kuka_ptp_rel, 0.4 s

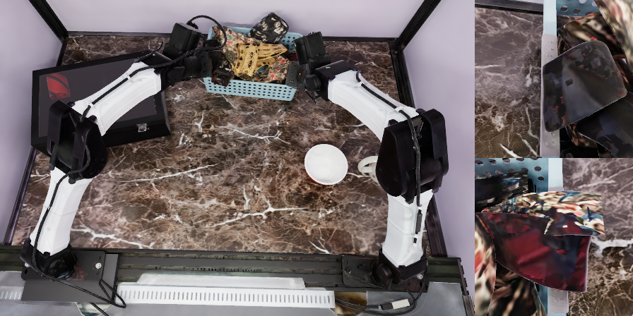R joints 28 127 101 -26 14 27, 538 -207 90, 63 2 -78, -10 -99 -11, 9. L joints -32 145 128 -30 -5 -31, 567 76 86, 62 -27 -74, -6 -95 30, 9. Camera -6 -36 824, 36 1 -93, 3 -100 0

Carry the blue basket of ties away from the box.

R: PTP_REL {A1 -3.07, A2 -8.94, A3 -13.61, A4 5.34, A5 -2.22, A6 -2.00}
R: GRIP(0.0)
L: PTP_REL {A1 -5.07, A2 -0.61, A3 -0.97, A4 -0.31, A5 -3.44, A6 -3.29}
L: GRIP(0.0)
